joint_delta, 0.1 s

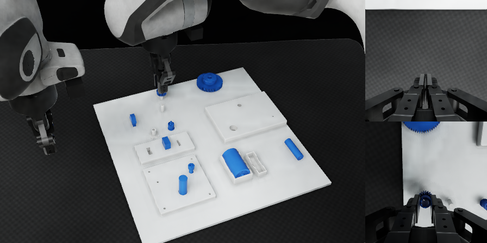R joints 17 41 5 -96 -5 138 52, 630 4 55, 0 0 -100, -95 -31 0, 14. L joints 9 -1 -15 -154 -1 153 21, 409 208 109, 0 0 -100, -95 -31 0, 1. Camera -119 -2 700, 70 -4 -72, -5 -100 0

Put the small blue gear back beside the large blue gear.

R488471502479505493487486 L500500500500500500500499
